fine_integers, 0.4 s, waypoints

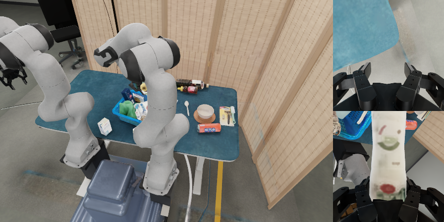R 263 -78 337, -28 -76 -58, 57 -62 54, 55. L 125 733 279, 0 0 -100, -94 33 0, 62. Camera -522 -440 1022, 67 22 -71, 31 -95 0
26343,-7825,33726,22037,5617,-6541,5550,12461,73337,27856,-18137,25652,-3,6194

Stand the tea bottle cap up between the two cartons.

19303,2494,30017,19271,9349,-10781,1576,12458,73332,27853,-18126,25662,-8,6233
